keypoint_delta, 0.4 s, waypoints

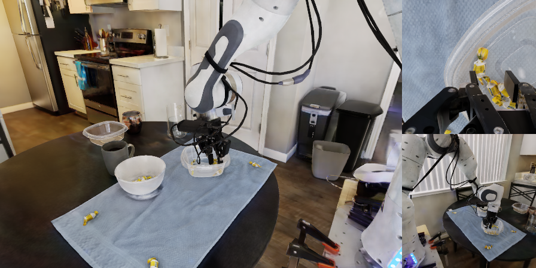R 49 456 758, 14 99 -9, -76 16 63, 36. Camera 502, 0 41 91, 100 1 0

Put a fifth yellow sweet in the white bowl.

R503509494492502498499500493
